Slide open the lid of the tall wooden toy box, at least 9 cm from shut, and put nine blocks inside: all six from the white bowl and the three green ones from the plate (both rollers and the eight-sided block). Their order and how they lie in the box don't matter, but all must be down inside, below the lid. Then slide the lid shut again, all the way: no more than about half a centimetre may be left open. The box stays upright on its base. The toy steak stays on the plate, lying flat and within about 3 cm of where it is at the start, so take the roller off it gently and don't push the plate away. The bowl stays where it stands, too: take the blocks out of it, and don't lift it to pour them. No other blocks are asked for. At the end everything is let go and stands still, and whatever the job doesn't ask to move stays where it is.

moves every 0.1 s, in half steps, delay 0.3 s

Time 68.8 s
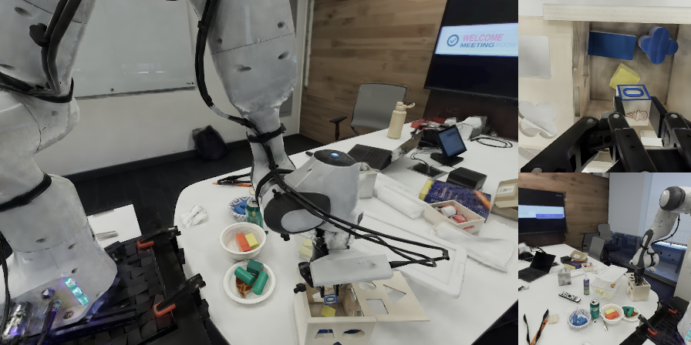C527 R537629347511599501401511495029e468473338

R506536501
R504532499
R504520499500500498514
R504510501500500498508
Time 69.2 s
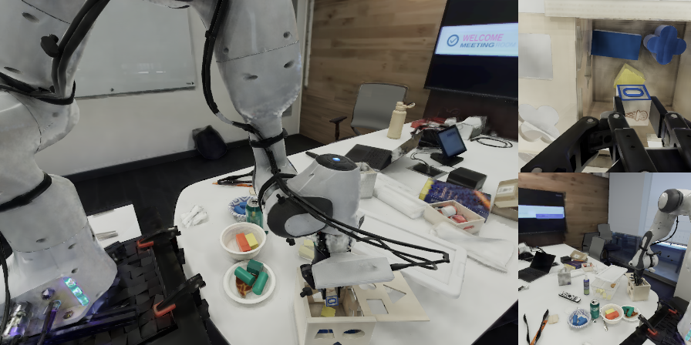C527 R538632348511599501401511496029e469475338

R502504502500500498508
hold
hold
hold
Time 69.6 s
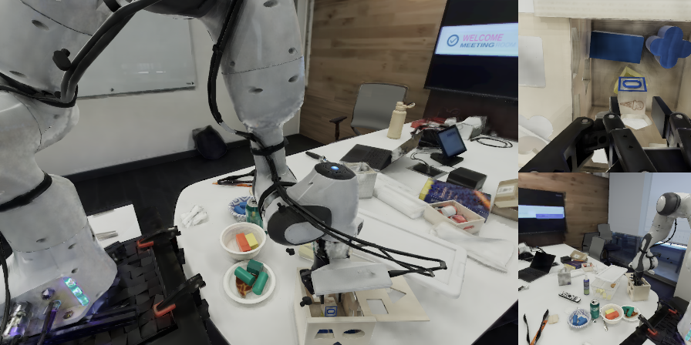C527 R539635348512599501401512496037e471478338

hold
hold
hold
hold
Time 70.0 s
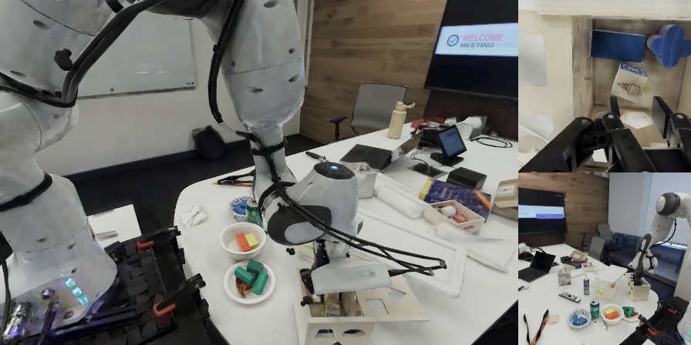C527 R539635348512599501401512496037e471478339

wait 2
R494484499
R490470500
R489444498
R488420498
R480398503
R469388507
R451392524501504506500
R437402538501508508500
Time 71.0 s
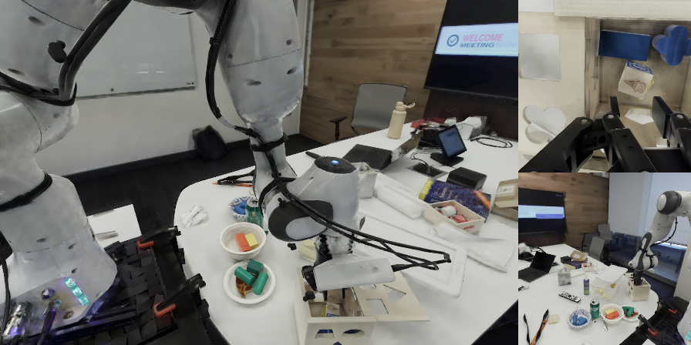C527 R541630348515599500401515496037e468474339

R424426555502520510536
R416446568502530510536
R413466574504538510532
R413478574504544510523
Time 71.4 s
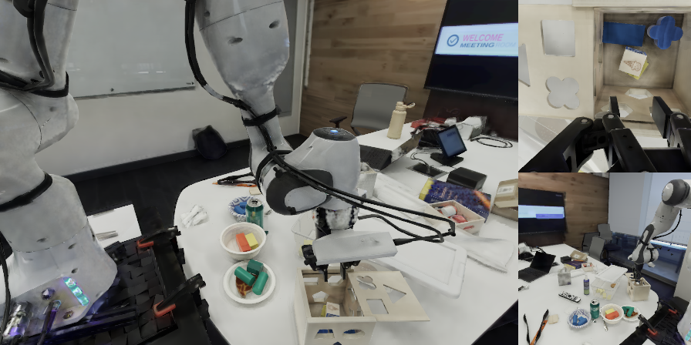C527 R538617352514599500401514499040e461465340

R416486570504550510513
R419490567503552508500
R423494565503552508500
R425498564503552508500
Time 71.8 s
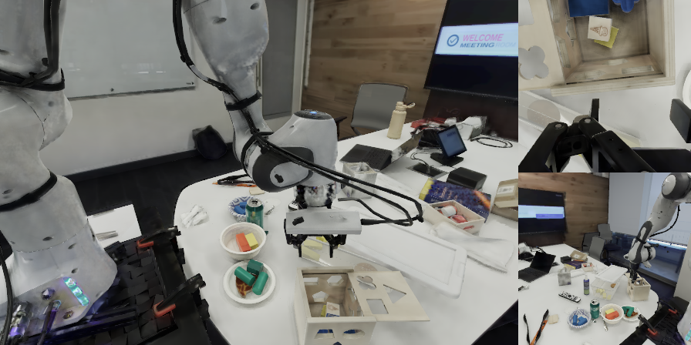C527 R528615365511599500402511519073e455461347

R427502564503552508500
R427506564503552508500
R429510564503552506500
R429516564503552506500
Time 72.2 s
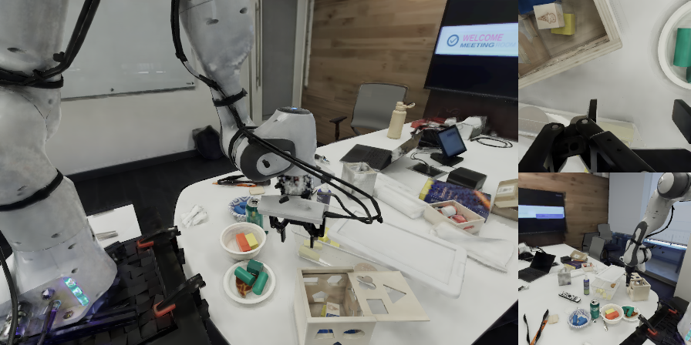C527 R519617376508600498410508543072e452461355

R433522563503552506500
R435528563505552505500
R437534561505552505500
R438536558505552505500
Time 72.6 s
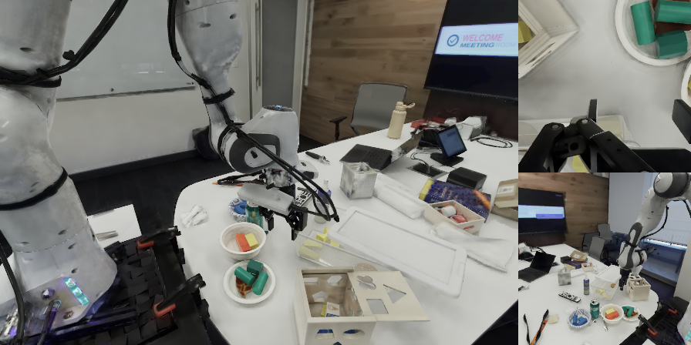C527 R510619388506600497423506564072e449461363

R439538560503550506500
R439538562503550506500
R457528545503536506500
R464526544503530504500
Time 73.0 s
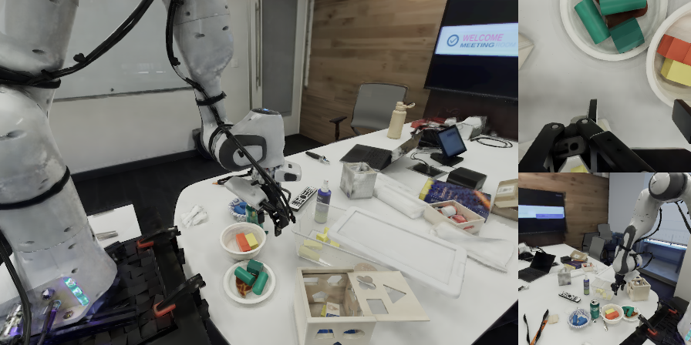C527 R501624397503600498442503581072e447463370

R470524541503524504500
R470524541503522504500
R470524541503516504500
R473522537503512504500
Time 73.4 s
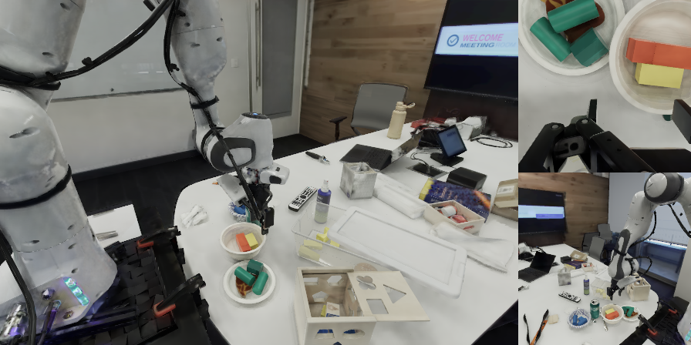C527 R495627404502600498456503590072e445466376

R476518530503508504500
R481514523503506504500
R483512519503504504500
R485510519
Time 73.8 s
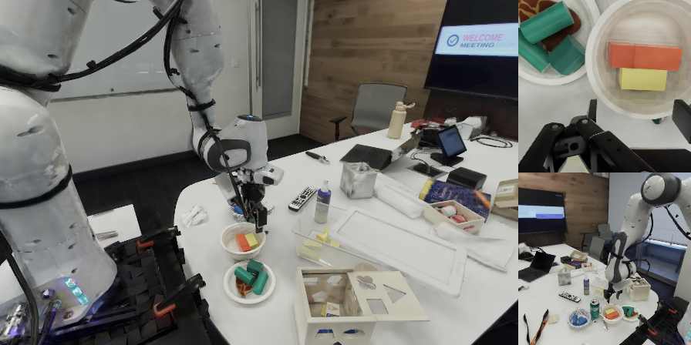C527 R491630409501600498461502592072e445468379

R483510519
R483510521
R483510519
R486508514
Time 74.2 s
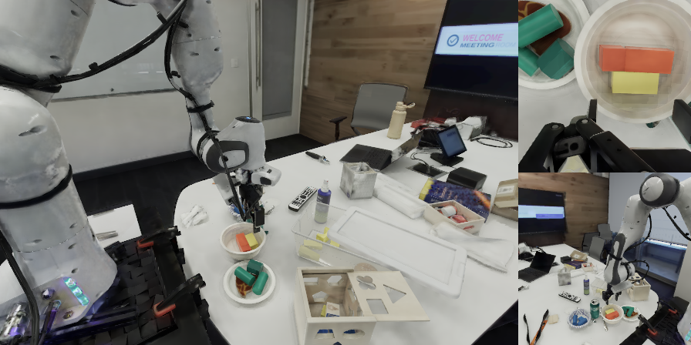C527 R490631411501600499461502592072e445469381

R489506510
R491504507
R493502507
R493502505
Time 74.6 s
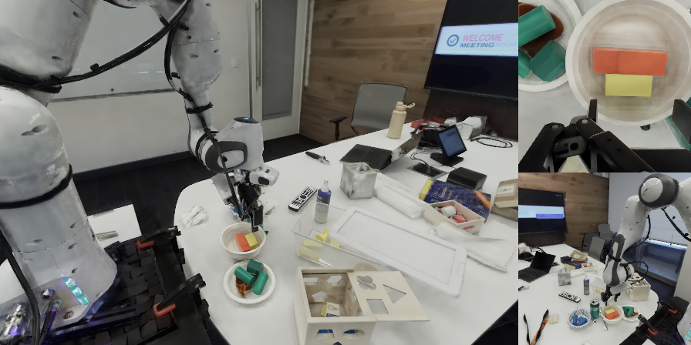C527 R489632413501600499461502592072e445469382

R496502503
hold
hold
hold
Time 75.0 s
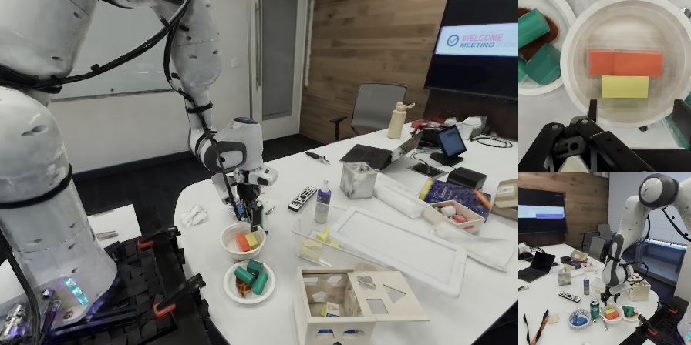C527 R488633414500600500463501593072e445470382

hold
hold
hold
R504518501
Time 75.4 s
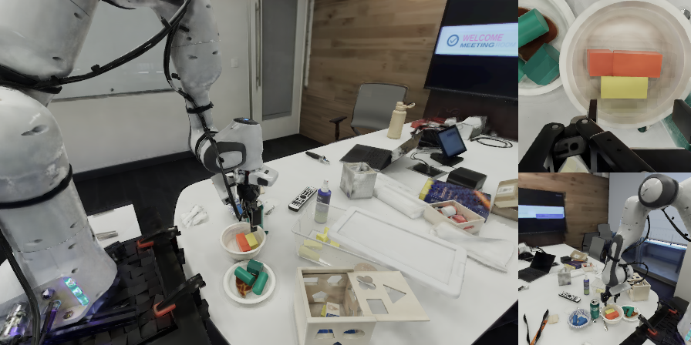C527 R488633414500600500462500593072e445470382

R509536505502500502500
R511558504
R511572504
R511572502
R507564503
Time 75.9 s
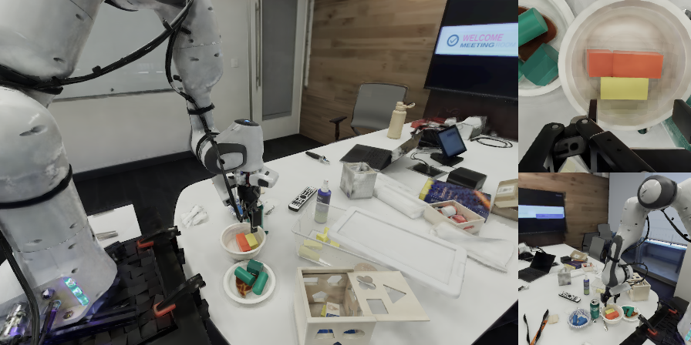C527 R488635414499600500462500592072e447472383

R505544505
R505524505
R505508507
R505500505
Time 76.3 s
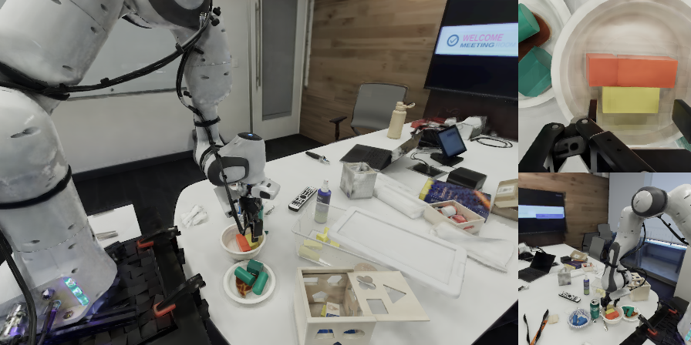C527 R488644413498600500462500593072e452478385

R505498505
R503498504
R502508502
R500520500
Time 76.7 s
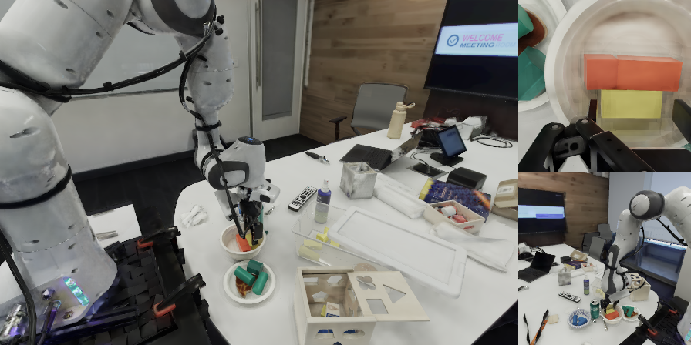C527 R489646414499600500462499593072e453481386

R500526498
R500530498
R502528500
R502524502
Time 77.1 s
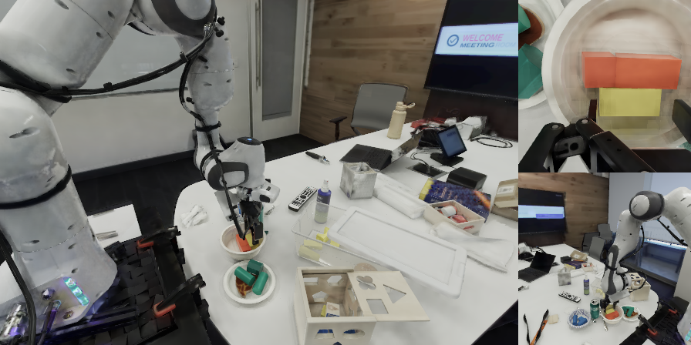C527 R489647414499600501462499593072e454482386

R502516502500500500460
R502508502500500500460
R502504502500500500460
R502502502500500498460
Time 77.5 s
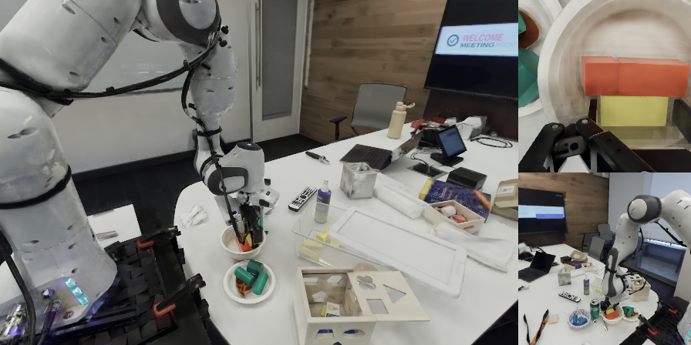C527 R489651414499600500462499593069e455485387

R502502502500500498460
R502502502500500500460
hold
hold
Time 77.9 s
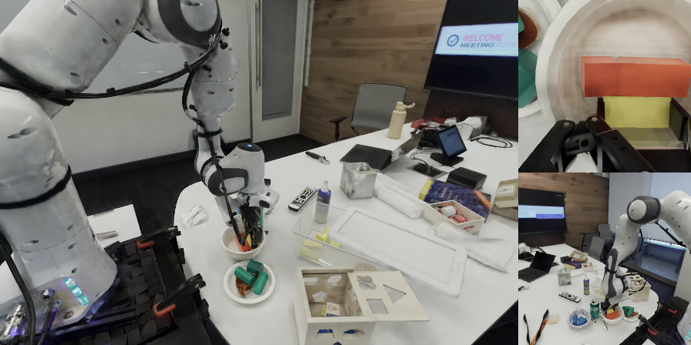C527 R489651414499600500462499593059e455485387

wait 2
R495492497
R493484493
R493464493
R493444493
R491418491
R488396488
R484382478
R485374470496496503490
R491378455496488503490
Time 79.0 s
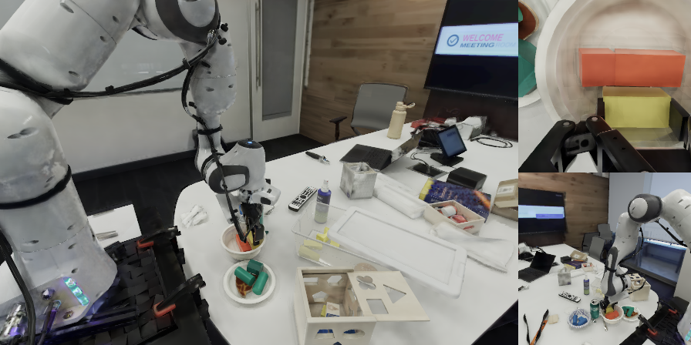C527 R491646415501600502462499593059e453481385

R497386442496478503490
R509402426496468503490
R517416416496460503490
R524428409497454505490
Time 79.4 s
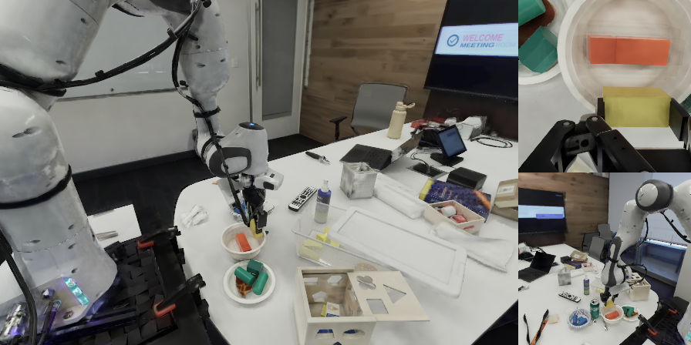C527 R493632414501600502459499591059e448471380

R528438407495452505490
R528444409497452505490
R527446413496452503490
R527448417496452503490
